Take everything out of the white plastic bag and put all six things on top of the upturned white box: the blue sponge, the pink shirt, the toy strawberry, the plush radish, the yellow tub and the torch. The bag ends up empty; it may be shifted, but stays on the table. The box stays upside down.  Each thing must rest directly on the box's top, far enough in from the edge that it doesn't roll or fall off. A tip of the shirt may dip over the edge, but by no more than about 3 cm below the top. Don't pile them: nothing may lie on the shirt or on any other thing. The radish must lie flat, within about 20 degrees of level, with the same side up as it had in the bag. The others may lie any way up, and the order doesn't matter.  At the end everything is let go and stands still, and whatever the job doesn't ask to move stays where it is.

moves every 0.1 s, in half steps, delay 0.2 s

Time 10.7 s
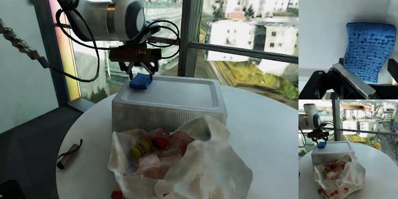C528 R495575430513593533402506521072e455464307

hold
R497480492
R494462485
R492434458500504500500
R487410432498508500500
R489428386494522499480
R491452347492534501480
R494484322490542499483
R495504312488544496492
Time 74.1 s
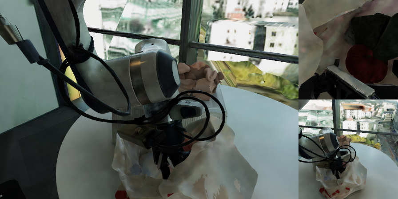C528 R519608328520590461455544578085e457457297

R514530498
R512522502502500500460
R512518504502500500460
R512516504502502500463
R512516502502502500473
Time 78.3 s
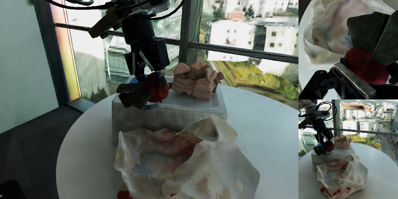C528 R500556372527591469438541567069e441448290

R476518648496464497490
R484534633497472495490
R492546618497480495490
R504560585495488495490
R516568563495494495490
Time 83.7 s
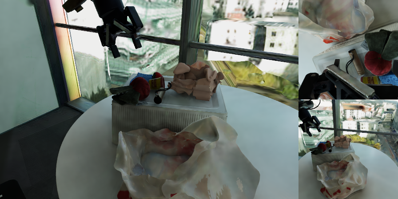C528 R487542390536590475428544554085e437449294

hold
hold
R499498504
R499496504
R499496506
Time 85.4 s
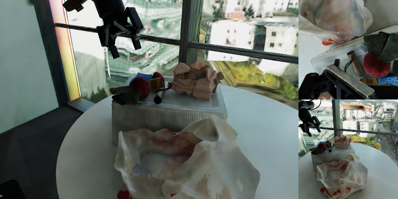C528 R487542390534590474427543553085e438449295

hold
hold
hold
hold
hold
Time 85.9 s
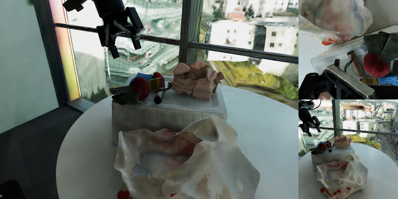C528 R487542390534590474427543553085e438449295

hold
hold
hold
hold
hold
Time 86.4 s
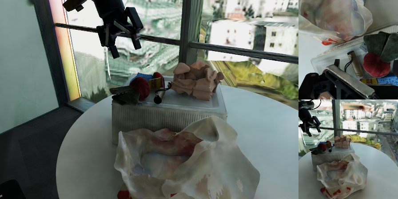C528 R487542390534590474427543553085e438449295

done
